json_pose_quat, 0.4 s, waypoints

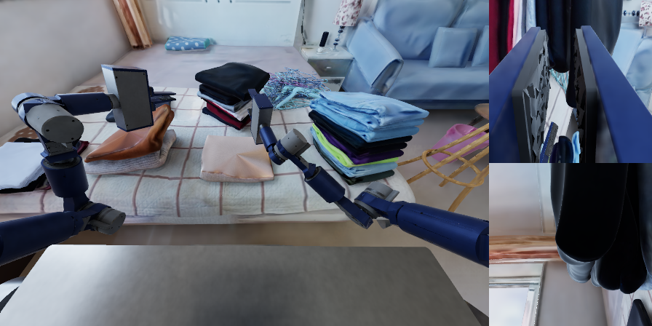R 721 -33 212, 98 22 2, 2 0 -100, 75. L 635 247 272, 83 -45 -34, 29 -16 94, 9. Base. Camera 116 0 539, 65 -1 -76, 0 -100 2
{"right": {"position": [0.721, -0.033, 0.212], "rotation": [0.557, -0.546, 0.438, -0.447], "gripper": 0.075}, "left": {"position": [0.635, 0.247, 0.272], "rotation": [0.495, 0.703, 0.417, 0.295], "gripper": 0.009}, "base": [0.000, 0.000, 0.000]}

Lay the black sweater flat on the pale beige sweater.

{"right": {"position": [0.797, -0.020, 0.210], "rotation": [0.556, -0.550, 0.437, -0.444], "gripper": 0.076}, "left": {"position": [0.636, 0.248, 0.272]}}
